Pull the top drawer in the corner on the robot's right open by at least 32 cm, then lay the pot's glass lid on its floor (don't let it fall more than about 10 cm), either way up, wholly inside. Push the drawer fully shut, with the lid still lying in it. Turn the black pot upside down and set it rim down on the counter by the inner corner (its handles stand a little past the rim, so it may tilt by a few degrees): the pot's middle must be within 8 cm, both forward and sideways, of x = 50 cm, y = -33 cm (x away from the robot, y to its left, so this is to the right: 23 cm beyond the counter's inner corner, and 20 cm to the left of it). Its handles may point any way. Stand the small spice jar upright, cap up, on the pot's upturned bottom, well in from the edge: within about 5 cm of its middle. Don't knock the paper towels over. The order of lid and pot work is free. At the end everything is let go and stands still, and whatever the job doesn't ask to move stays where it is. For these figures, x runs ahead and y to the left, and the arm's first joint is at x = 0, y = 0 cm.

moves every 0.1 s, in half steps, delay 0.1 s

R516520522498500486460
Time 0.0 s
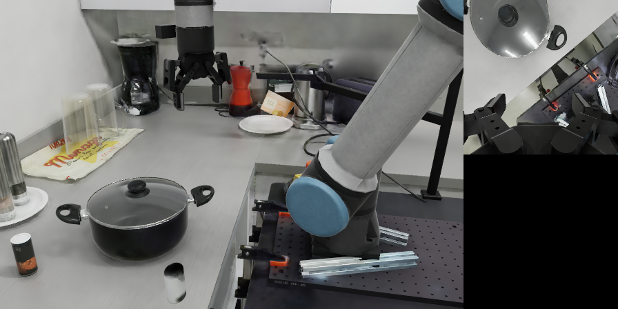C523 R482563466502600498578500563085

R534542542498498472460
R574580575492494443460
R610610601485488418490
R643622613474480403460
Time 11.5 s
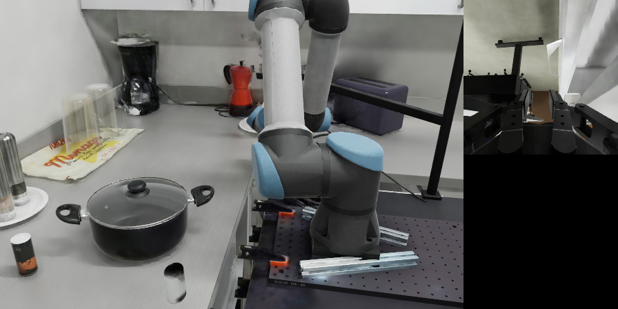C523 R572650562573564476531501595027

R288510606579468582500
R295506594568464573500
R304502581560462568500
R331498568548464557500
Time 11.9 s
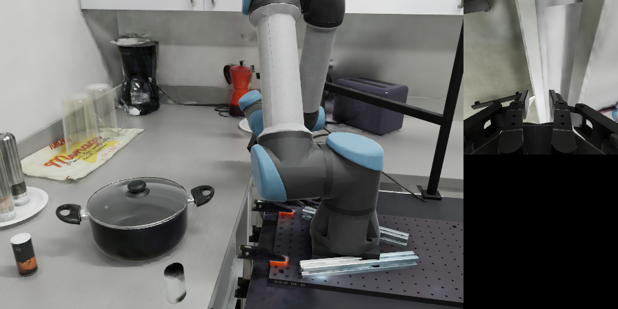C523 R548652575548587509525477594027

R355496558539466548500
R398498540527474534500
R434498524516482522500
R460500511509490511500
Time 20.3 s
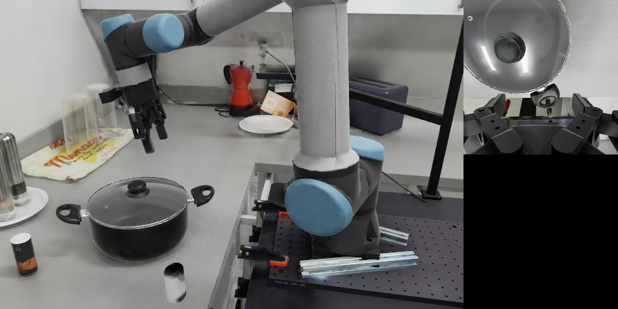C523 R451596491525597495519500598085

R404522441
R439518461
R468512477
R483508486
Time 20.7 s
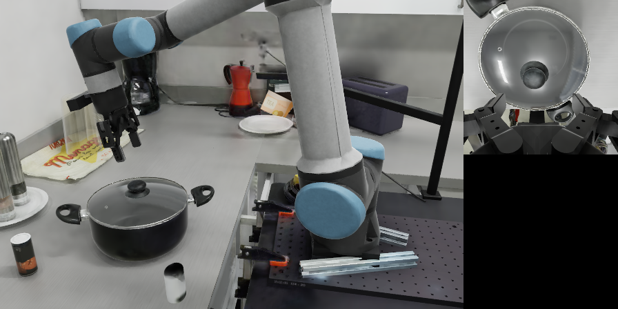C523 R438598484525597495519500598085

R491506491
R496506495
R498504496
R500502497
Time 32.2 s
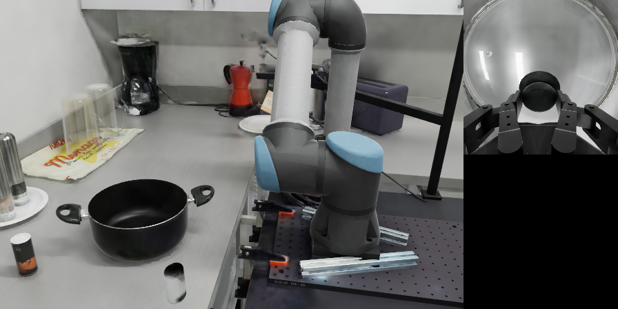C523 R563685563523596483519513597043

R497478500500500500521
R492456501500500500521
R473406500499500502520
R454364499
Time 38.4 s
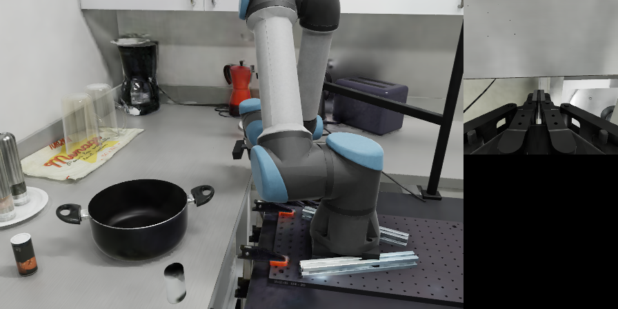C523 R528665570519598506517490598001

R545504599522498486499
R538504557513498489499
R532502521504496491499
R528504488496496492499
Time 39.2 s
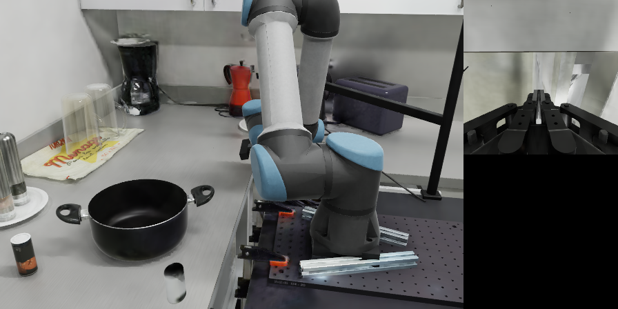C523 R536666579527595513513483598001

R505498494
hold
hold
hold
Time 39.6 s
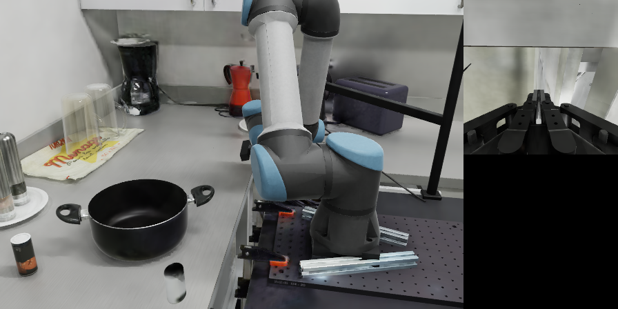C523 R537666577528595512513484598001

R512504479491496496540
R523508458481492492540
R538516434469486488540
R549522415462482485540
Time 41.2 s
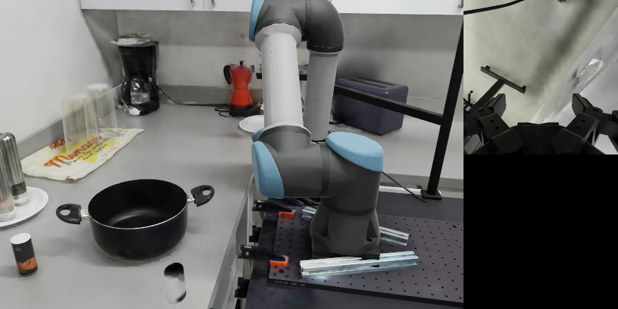C523 R560683557549584477482536592085

R514516522496492492500
R511514523497494493500
R510514524497494493500
R509514529500492493500
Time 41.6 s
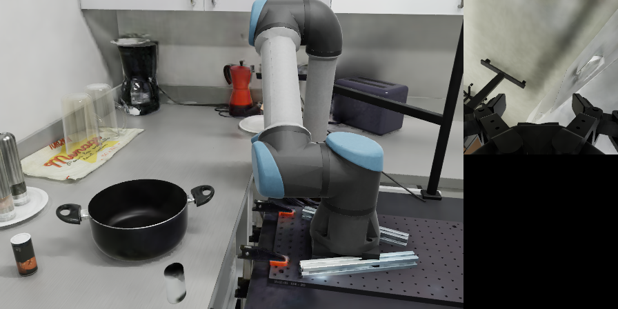C523 R562684560552582477480538590085

R509516536504494491500
R509518543508494489500
R504518552518500486500
R500520559525504486500
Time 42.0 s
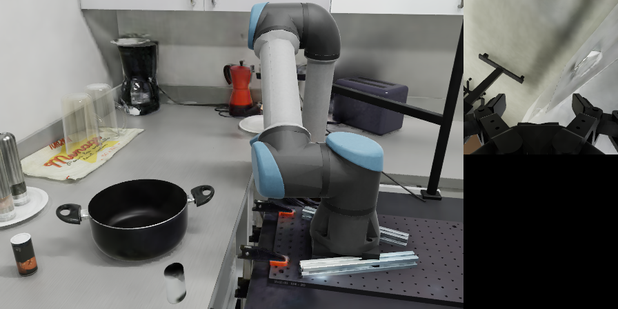C523 R564686564556580479479538590085

R495518563534512487500
R489518563541516488500
R486516561543518491500
R485512558545518493500
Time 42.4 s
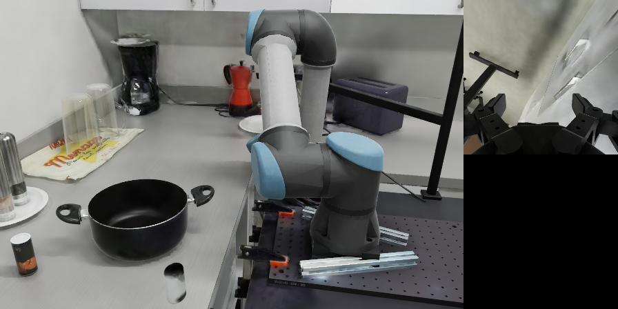C523 R564687570560579486485528595085

R486510544533514494500
R491506530524510497500
R492506519514506498500
R495504511507502500500
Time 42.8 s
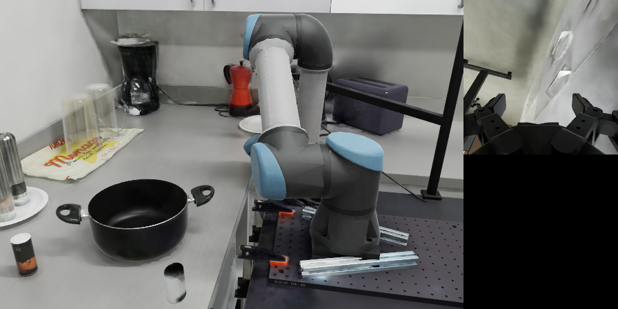C523 R562688575561579494491514599085

R494504508
R495504506
R497504505
R498504503
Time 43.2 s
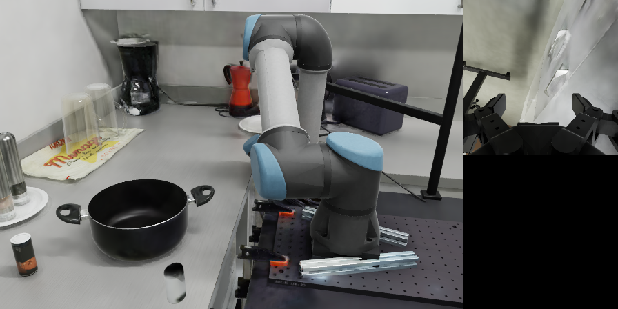C523 R562688576561579495492512599085

hold
hold
hold
R500502500
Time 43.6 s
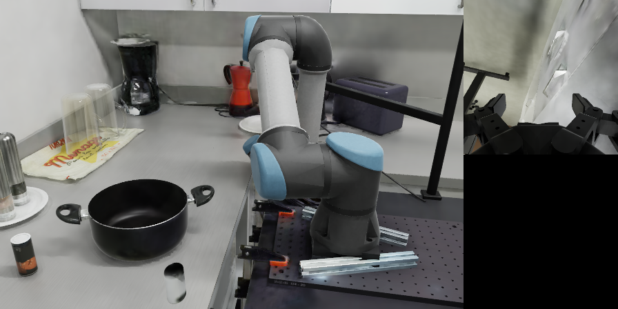C523 R562689577561579496492511599085

R499500502500502500500
R500500503
R499500504
R501500506503502500500
R501500506
R501500506
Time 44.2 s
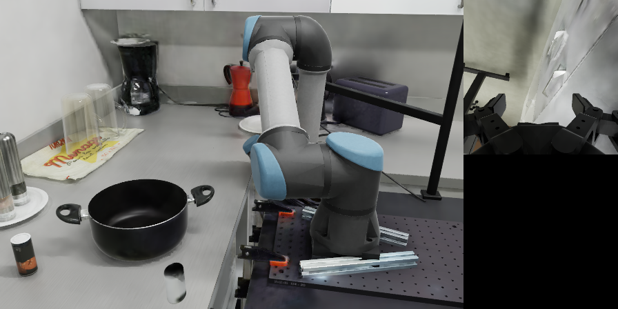C523 R562689577561579496492511599085

R500500507
R500500507
R500498507503500500500
R500498507
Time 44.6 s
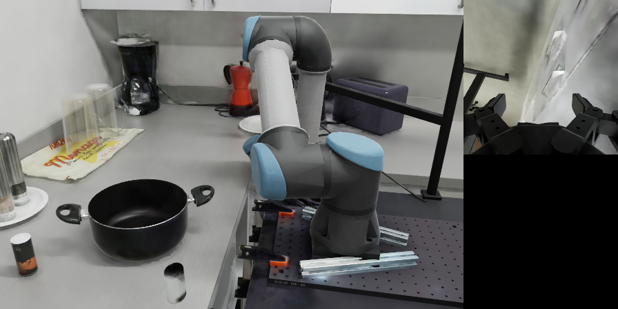C523 R562689578561579496493510599085

R500500500500500500500
hold
R500498497
hold
R501496496
R501496496
R501494478490498503500
R501494461481496506500
R499488440469496512500
R499482423460496515500
R495468408453496521500
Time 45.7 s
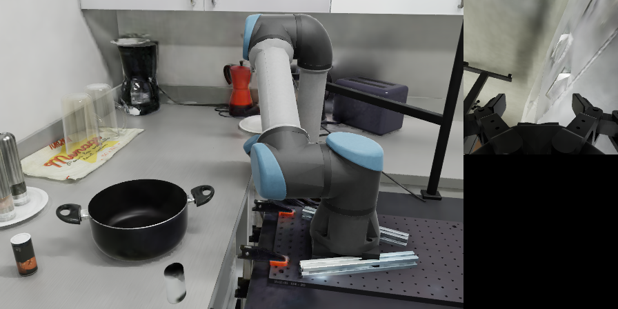C523 R561689574559580492491517598085

R491456395450496525500
R484428395453500531500
R478404400458504534500
R468372438478512534500
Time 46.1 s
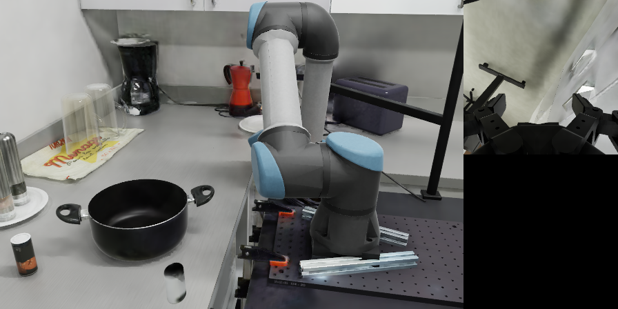C523 R560684563551583477487534593085

R459348475498518530500
R440326511519524526500
R426312535534530522500
R401304532540530524500
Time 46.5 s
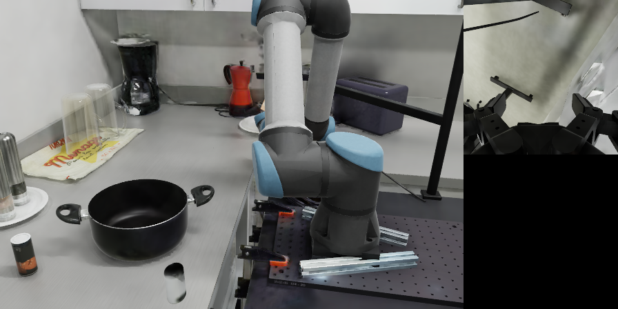C523 R555668559538588471488536592085

R378302519541530525500
R358308485535524530500
R346316454530520534500
R342328419521512540500
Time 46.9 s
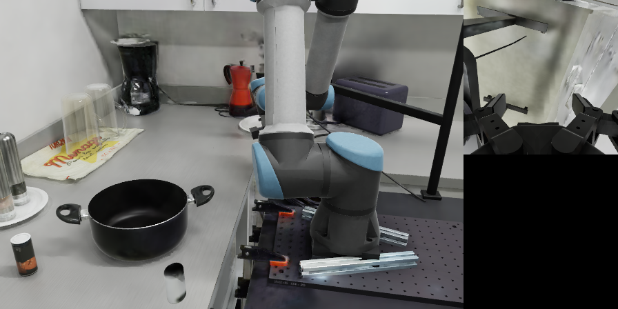C523 R541645562526595482497519598085

R341340393516504543500
R342354367509496549500
R346366348507490552500
R350386328506484556500
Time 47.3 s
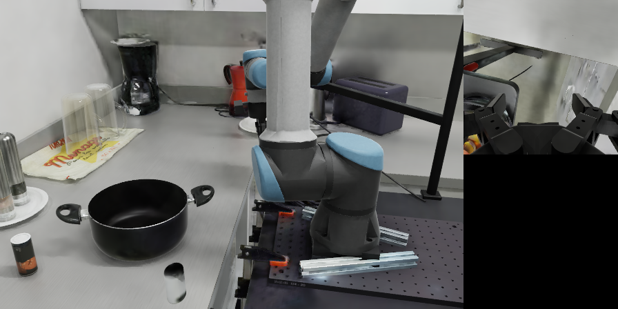C523 R522625552508599489497511599085

R355402315505478558500
R360432301504474560500
R365458290503472561500
R377498284501470560500
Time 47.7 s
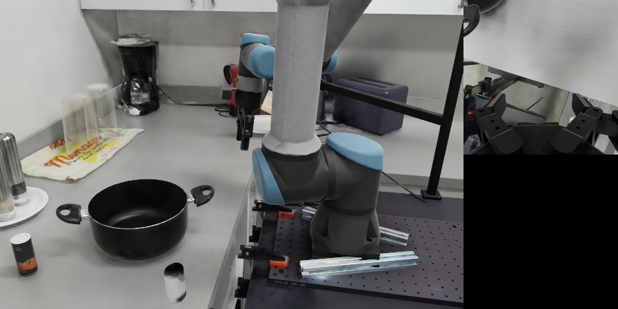C523 R504612531485599491486507599085

R388532279501470557500
R414550308499474546500
R436560336499480536500
R461546386498486523500
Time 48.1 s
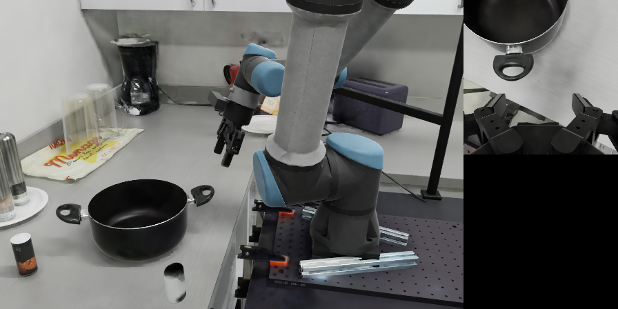C523 R490614506464593489474501597085

R478532428498492513500
R490518459499496509500
R496510478
R499506487
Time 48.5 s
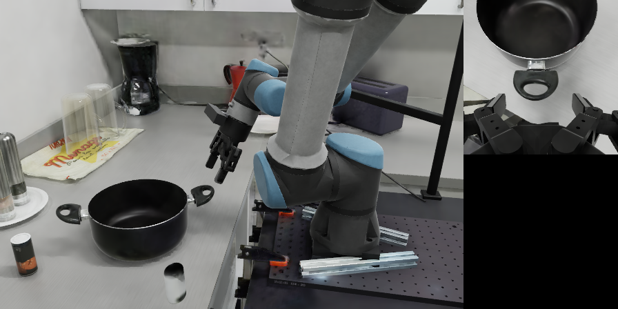C523 R486618496457589486470500595085

R500504493
R502502497
hold
hold
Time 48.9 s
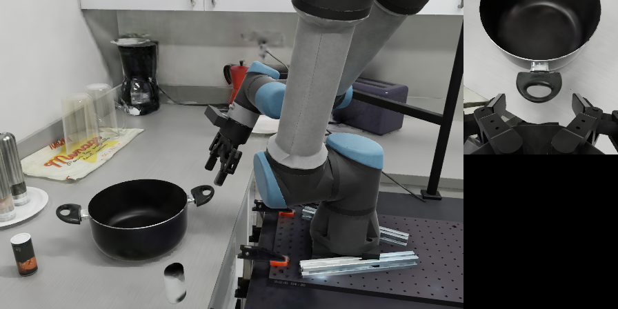C523 R486619494456589486469500595085

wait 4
R499514502501500496500
R497528500
R496546502503500492500
R496560499501502491500
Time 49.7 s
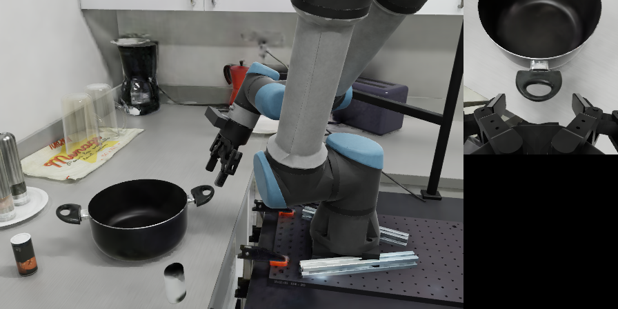C523 R486620495457589486469500595085

R496568499503502490500
R495572497503502490500
R495564497501502491500
R495556497502500494500
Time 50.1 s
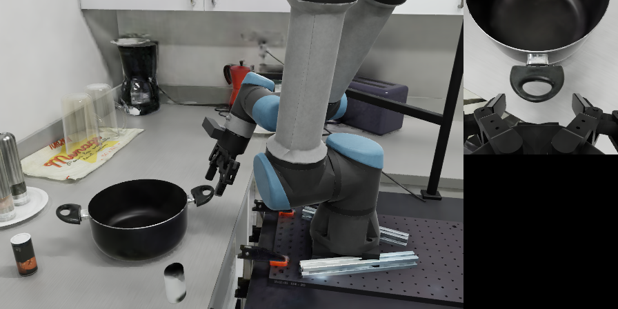C523 R486628495461591488470500595085

R489540495500500500500
R481528492499500504500
R472516487496500509500
R464508484496500512500
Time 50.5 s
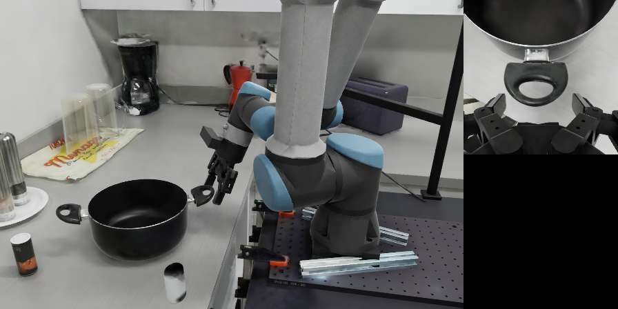C523 R485633495461591488471500596085

R460504484495500511500
R457502481495498506500
R460502481
R463500483
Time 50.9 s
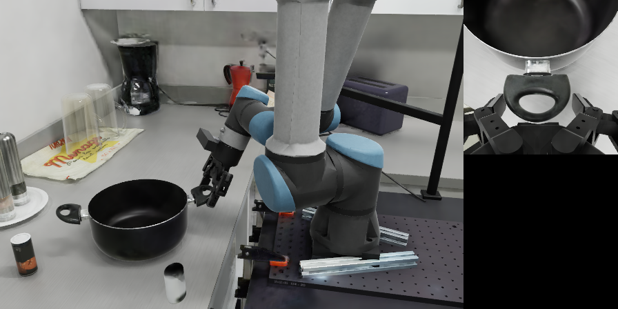C523 R481634493458590486470501596085

R472500487
R480500493
R488500496
R493500500
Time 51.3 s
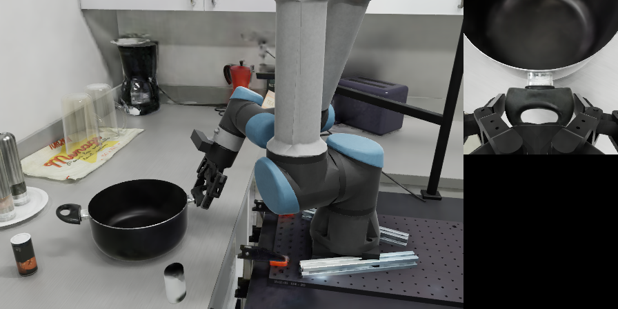C523 R477634491458589485470501595085

R494498501
R496498499
R497498500
hold
hold
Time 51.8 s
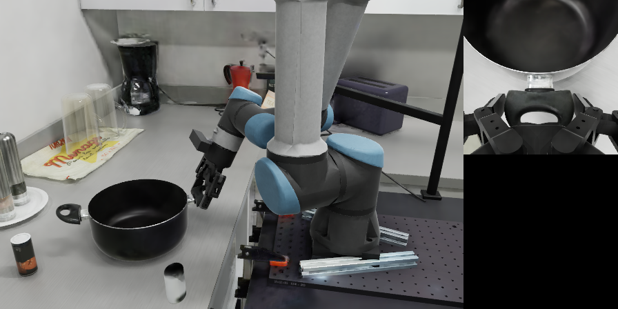C523 R477634491458589485470501595085

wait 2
R500500500500500500460
R500500500500500500460
R500500500500500500460
hold
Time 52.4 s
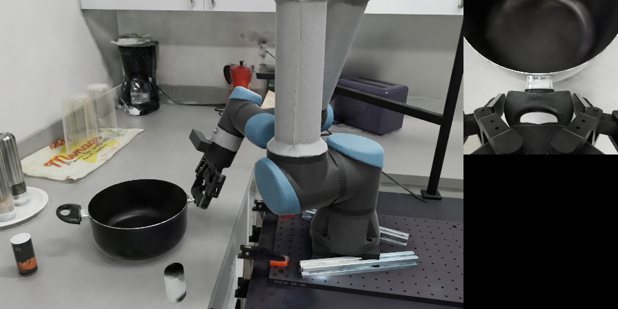C523 R476634491457589485470501595082

R496478499500502500460
R490458497500502500460
R479424492500502500460
R468396489
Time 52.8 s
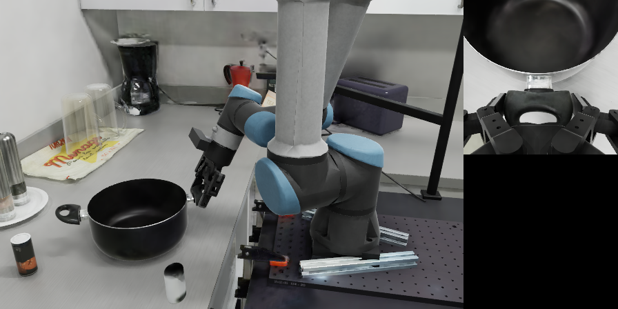C523 R476632491457589485470501595080

R453364486
R440340481
R428322478
R418310473
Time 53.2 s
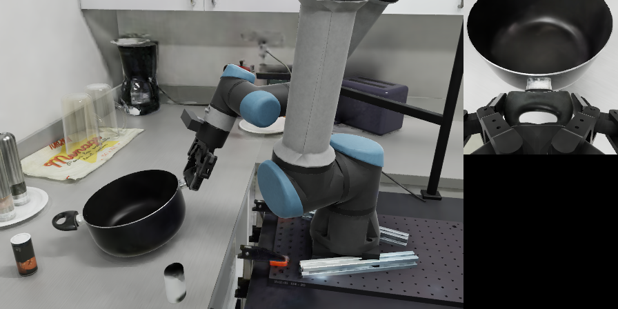C523 R471617490457589486471501596080

R409304469
R406302467
R403304492502512501490
R404308517502526501490
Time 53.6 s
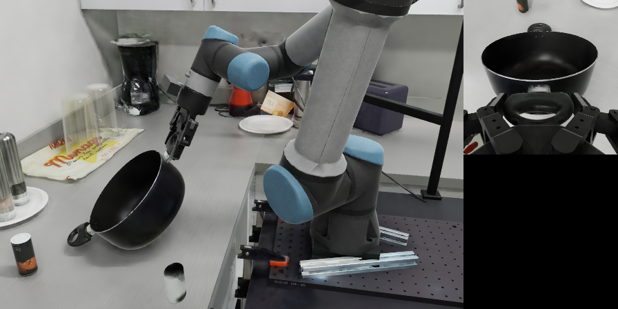C523 R460595487458589486471501596080

R422332567502548501490
R439356609502568501490
R465394645500582503490
R485426669500590503490
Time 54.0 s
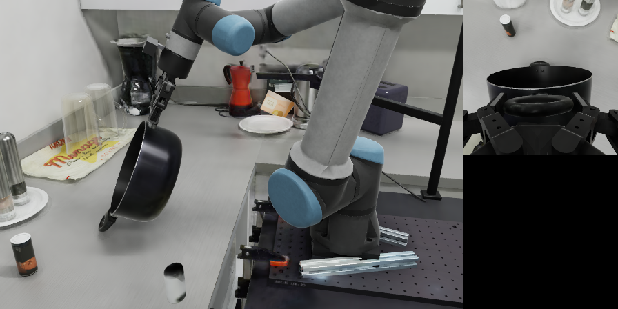C523 R451575493456589493487501599080

R503454684501596506490
R514472693503598507490
R523482698506598509490
R526488701507598510490
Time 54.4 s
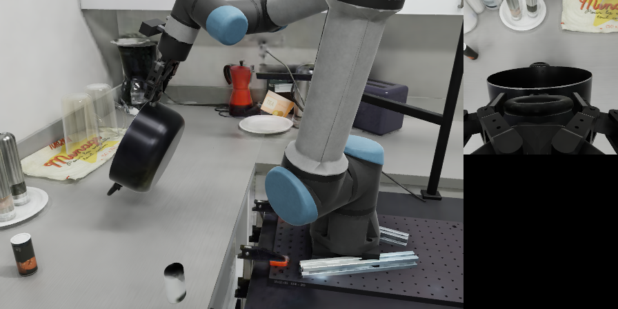C523 R450569514456589511526501597080

R529490700509598511490
R530492701511598513490
R531496700512598511490
R533500701513598512490
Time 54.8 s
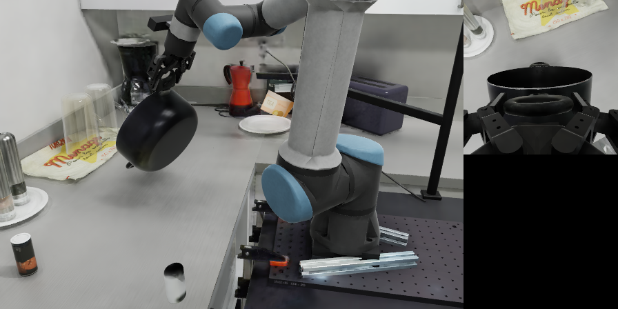C523 R453568537461587531562500579080

R532506693515594510490
R531510687517592510490
R529512669516582509490
R526514652517574507490
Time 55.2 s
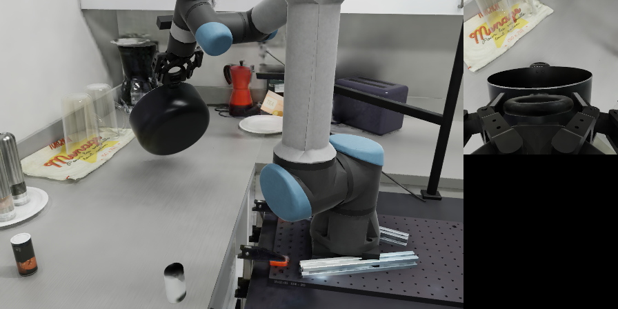C523 R457570560474584548587499549080

R523512625514562505490
R520512606512552504490
R514506574509536504490
R509502549508522503490
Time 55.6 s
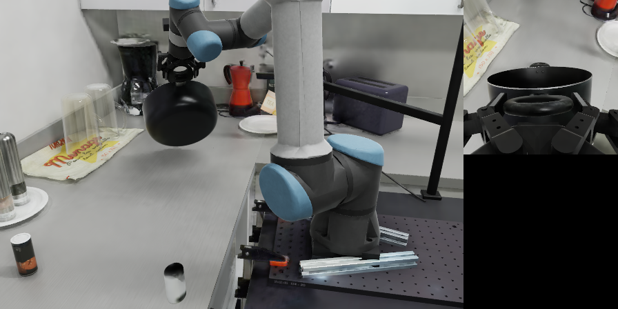C523 R459572575487581558597499523080

R505498528506512502490
R503494517503506502490
R503494510
R503492507
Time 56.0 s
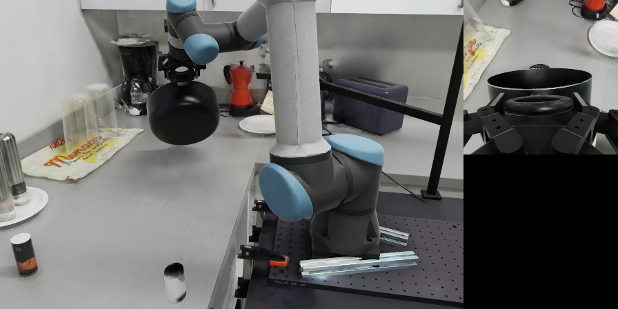C523 R460573579490579560599499517080

R501492506
R502494504
R500496503
hold
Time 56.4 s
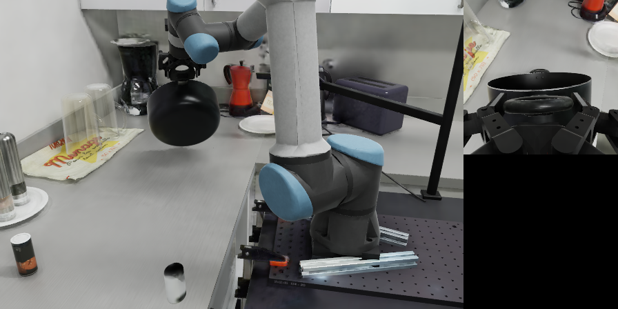C523 R460572580490579561599500516080

hold
hold
hold
hold
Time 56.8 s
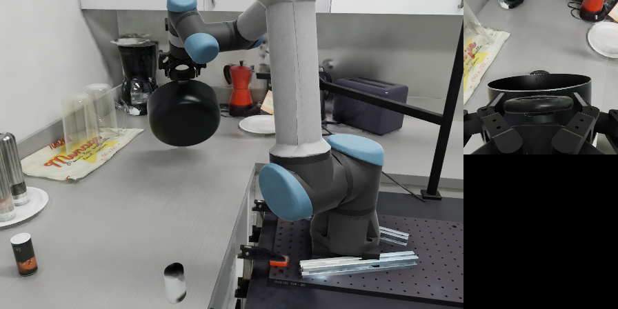C523 R460572580490579561599500516080

hold
R500516497502496497490
R498532499506492495490
R502554460509476484490
R506572420513460475490
R506582389516436457490
R507582370519416442490
